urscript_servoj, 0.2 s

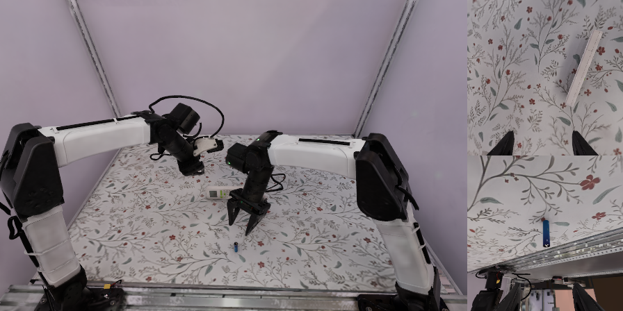R joints 54 125 106 -71 -34 89, 170 -3 106, -45 33 -83, -58 -81 -1, 49. L joints -35 105 87 -44 1 36, 367 135 153, 38 -28 -88, -90 -34 -28, 56. Camera -175 -5 653, 76 3 -65, 3 -100 -2
servoj([0.9372, 2.1820, 1.8433, -1.2405, -0.6013, 1.5557]) # right
rq_move(117) # right
servoj([-0.6090, 1.8387, 1.5261, -0.7759, 0.0214, 0.6363]) # left
rq_move(99) # left

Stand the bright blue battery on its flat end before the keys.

servoj([0.9316, 2.1662, 1.8395, -1.2462, -0.6018, 1.5572]) # right
rq_move(98) # left
